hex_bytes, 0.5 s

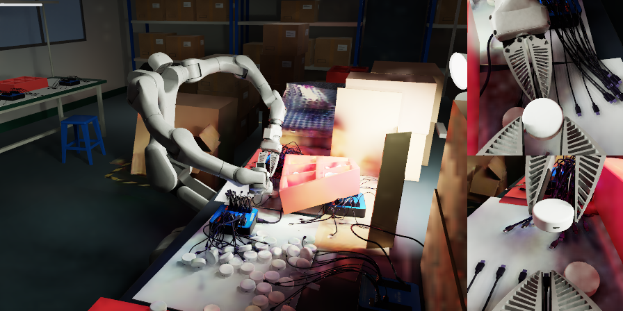R 134 813 1745, 12 55 83, 99 -4 -12, 8. L 151 750 1811, -21 81 -54, -92 3 40, 46. Camera 845, 0 34 94, 100 0 0

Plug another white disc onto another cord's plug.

7F57E081D80E806807FFF69480E9777B783395FFBF
